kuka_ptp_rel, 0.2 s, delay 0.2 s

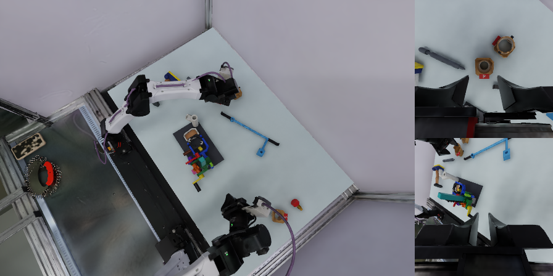R joints -11 65 52 -38 -42 -4, 275 -241 189, 58 57 -59, 34 -82 -46, 24. L joints -23 138 123 -52 -31 -49, 521 161 77, 51 35 -79, 55 -83 -1, 74. Camera 217 -169 955, 15 21 -97, 81 -59 0

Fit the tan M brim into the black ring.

R: PTP_REL {A1 0.11, A2 0.01, A3 -0.15, A4 0.21, A5 0.09, A6 0.10}
R: GRIP(24.7)
L: GRIP(74.3)
